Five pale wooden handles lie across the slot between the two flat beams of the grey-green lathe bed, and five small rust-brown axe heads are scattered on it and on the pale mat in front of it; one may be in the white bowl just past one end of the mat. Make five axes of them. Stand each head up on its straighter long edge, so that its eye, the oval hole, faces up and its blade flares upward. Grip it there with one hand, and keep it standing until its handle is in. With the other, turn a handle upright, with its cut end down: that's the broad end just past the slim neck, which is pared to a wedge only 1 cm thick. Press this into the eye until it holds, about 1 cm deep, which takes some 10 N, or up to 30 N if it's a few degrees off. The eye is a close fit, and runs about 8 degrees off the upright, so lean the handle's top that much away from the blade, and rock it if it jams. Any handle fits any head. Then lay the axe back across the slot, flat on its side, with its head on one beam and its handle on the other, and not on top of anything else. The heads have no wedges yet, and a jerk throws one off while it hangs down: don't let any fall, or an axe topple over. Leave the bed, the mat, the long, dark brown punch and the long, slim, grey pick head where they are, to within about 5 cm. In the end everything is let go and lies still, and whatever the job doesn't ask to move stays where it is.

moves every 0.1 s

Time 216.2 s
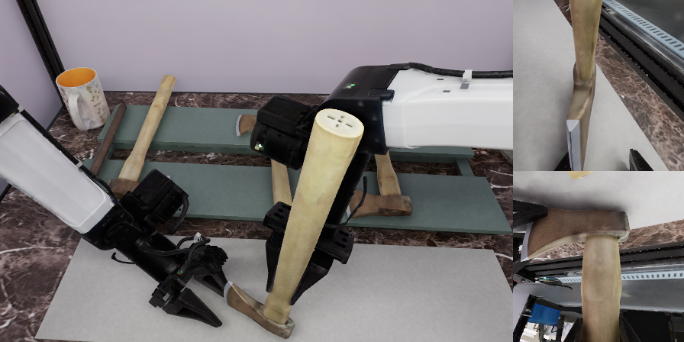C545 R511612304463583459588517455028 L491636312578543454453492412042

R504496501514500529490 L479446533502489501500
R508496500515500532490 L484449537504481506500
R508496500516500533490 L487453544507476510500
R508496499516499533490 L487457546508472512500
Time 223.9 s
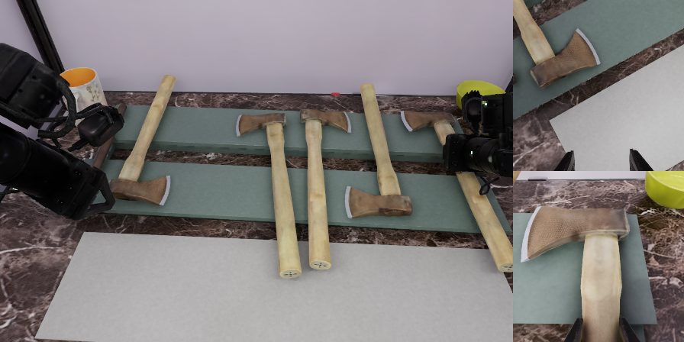C545 R603631394504560580600500495028 L448604339525587541584501446042

R502550477484499493490
R502550477484499493516
R502549477484499493516
R502549477484499494515
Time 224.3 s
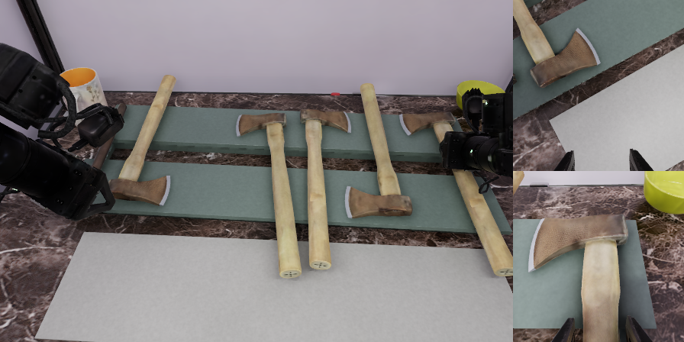C545 R603630396504557582600500495042 L448604339525587541584501446042

R502553474482499493500
R502556472480499493500
R502557471480499493500
R502556472480499493500
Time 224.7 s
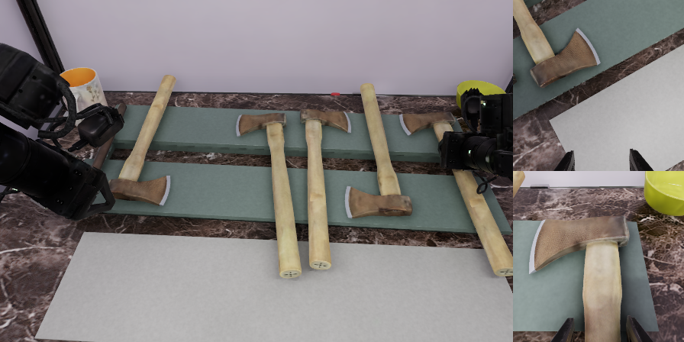C545 R602632395505558581600499495043 L448604339525587541584501446042

R503552473481499494500
R504527474485499496500
R504513472487500497500
R502495470489500497500
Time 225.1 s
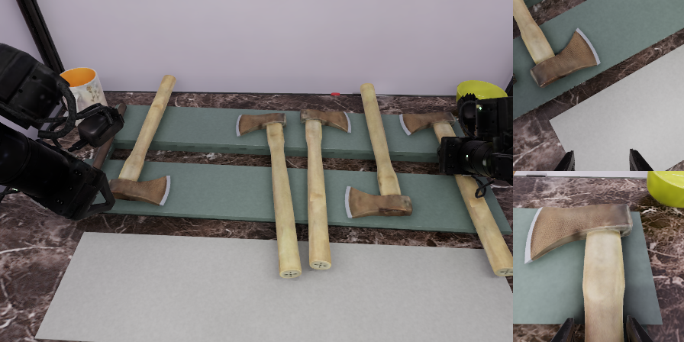C545 R602633394506560580600497495043 L448604339525587541584501446042

R500477470492499498500
R496465467492497499500
R494467461490495499500
R493486438480491498500
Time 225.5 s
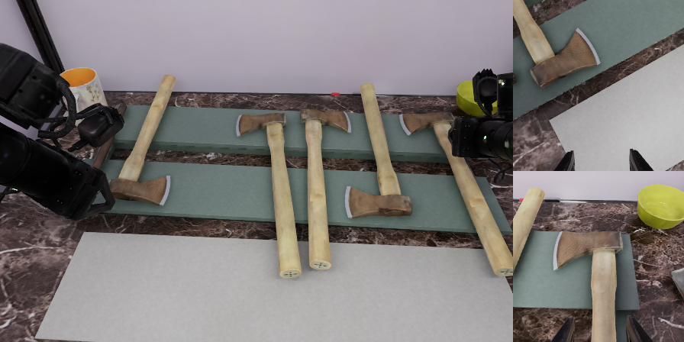C545 R600615389504557582600498497043 L448604339525587541584501446042

R491504419470487496500
R490515403464484495500
R489517396462482495500
R490517393463482496500
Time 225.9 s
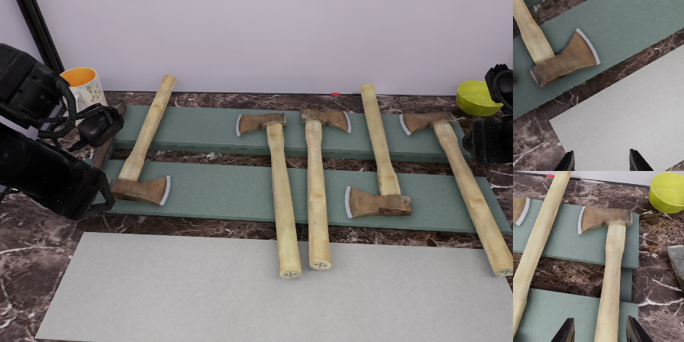C545 R596606369495568573599497510043 L448604339525587541584501446042

R492516392463482496500
R494515399466483496500
R496514406468484497500
R497510426475487498500
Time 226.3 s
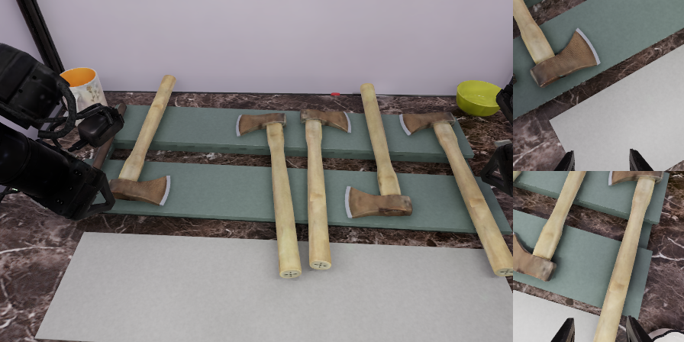C545 R592603346486580559597499525043 L448604339525587541584501446042

R497505444481489499500
R497505462486493499500
R498506474488495499500
R499508480489497499500
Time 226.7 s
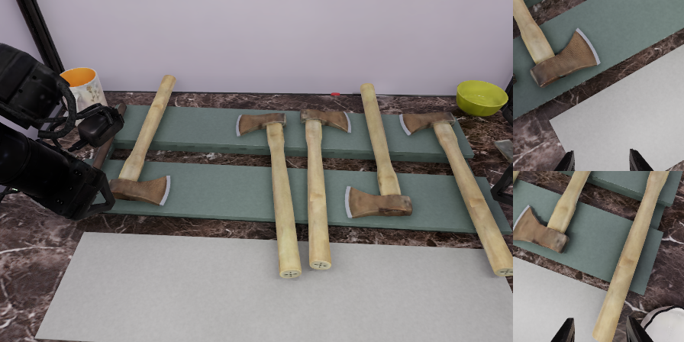C545 R591602339483583553595500530043 L448604339525587541584501446042

R500508483490497499500
R500507485491497499500
R499507486491497499500
R500507487492498499500
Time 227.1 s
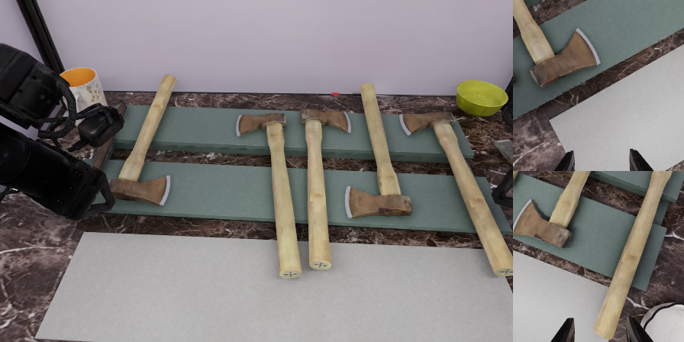C545 R591602337482584551595501532043 L448604339525587541584501446042

R501507489493499499500
R501507491494499499500
R501505494496500499500
R501502498
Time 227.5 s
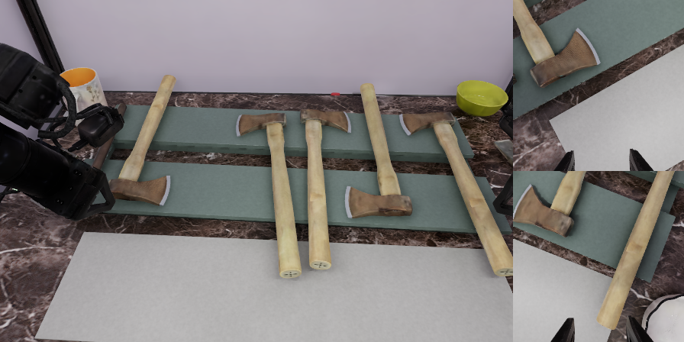C545 R591604335482587545595503532043 L448604339525587541584501446042

hold
hold
hold
hold
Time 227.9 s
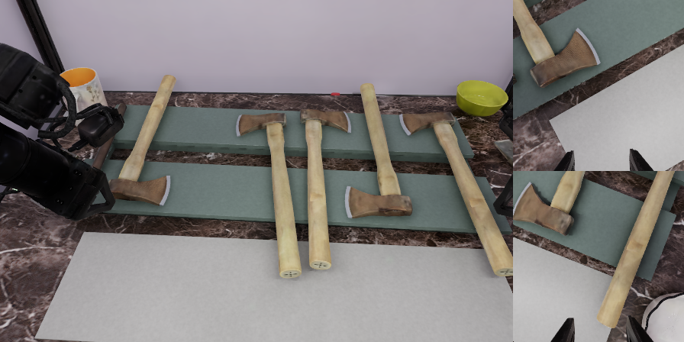C545 R591604334482587545595503533043 L448604339525587541584501446042

hold
hold
hold
hold
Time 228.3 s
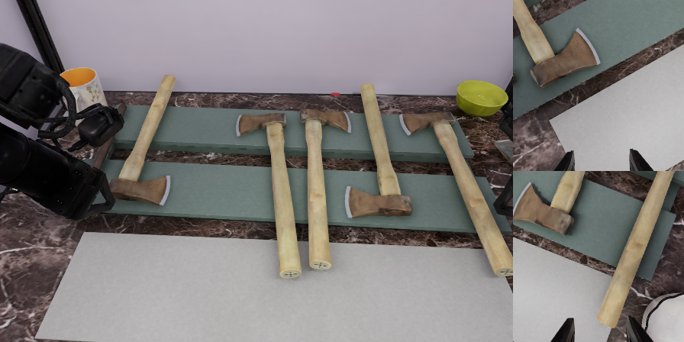C545 R591604334482587545595503533043 L448604339525587541584501446042

hold
hold
hold
hold
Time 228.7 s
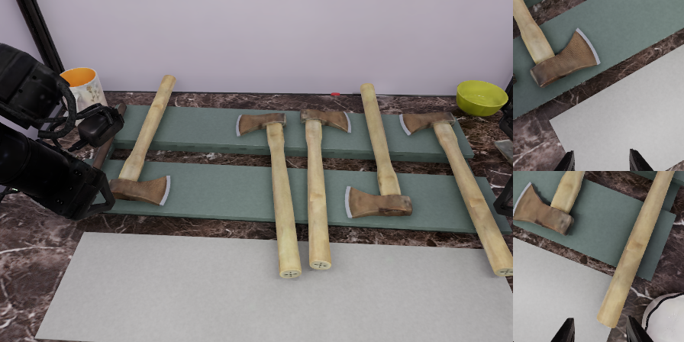C545 R591604334482587545595503533043 L448604339525587541584501446042

done
